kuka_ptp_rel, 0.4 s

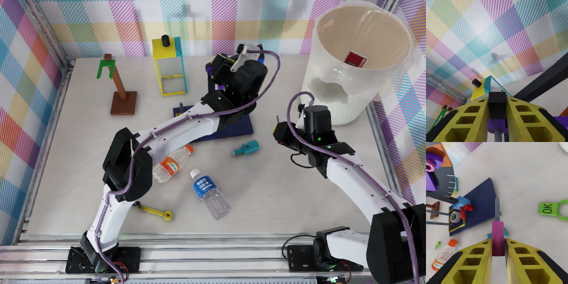R joints 12 69 39 -12 -11 35, 336 -202 140, 68 34 -65, -9 -84 -53, 13. L joints -51 124 112 -7 -64 18, 473 -32 295, 96 25 -16, 12 -81 -57, 18. Camera -166 -6 948, 50 1 -87, -1 -100 -1

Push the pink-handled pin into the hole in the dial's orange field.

R: PTP_REL {A1 3.99, A2 3.60, A3 2.07, A4 5.85, A5 -2.80, A6 4.30}
R: GRIP(0.0)
L: GRIP(0.0)
